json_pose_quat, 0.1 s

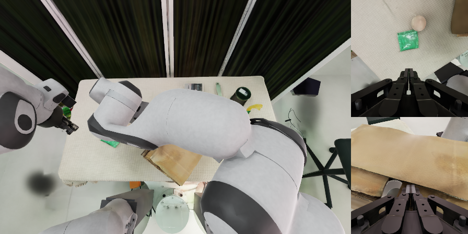R 361 40 191, -23 -67 -71, -95 32 1, 1. L 328 365 316, 0 0 -100, -56 -83 0, 1. Camera 178 -16 864, 36 3 -93, 6 -100 -1
{"right": {"position": [0.361, 0.040, 0.191], "rotation": [0.313, 0.539, -0.750, 0.221], "gripper": 0.001}, "left": {"position": [0.328, 0.365, 0.316], "rotation": [0.002, -0.956, 0.295, -0.001], "gripper": 0.001}}

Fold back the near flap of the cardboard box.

{"right": {"position": [0.355, 0.025, 0.179], "rotation": [0.313, 0.538, -0.751, 0.220], "gripper": 0.000}, "left": {"rotation": [0.002, -0.956, 0.294, -0.001], "gripper": 0.000}}
